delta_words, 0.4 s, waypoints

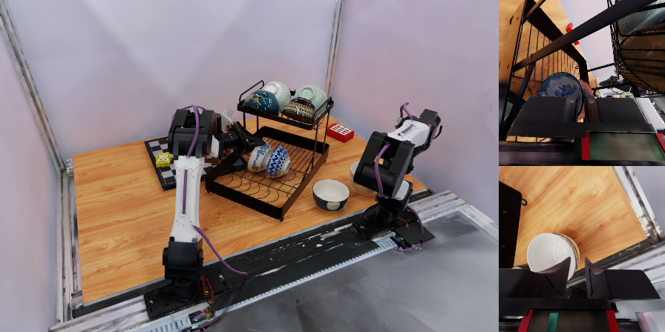R 447 692 934, -9 79 61, 97 22 -13, 30. L 38 651 1048, 81 11 58, 35 -88 -32, 8. Camera 775, 0 58 81, 100 0 0

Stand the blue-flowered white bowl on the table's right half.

R left 7 up 64 tipleft 1 open 18 L left 5 up 8 away 2 tipnear 7 cw 1 tipright 12 close 8
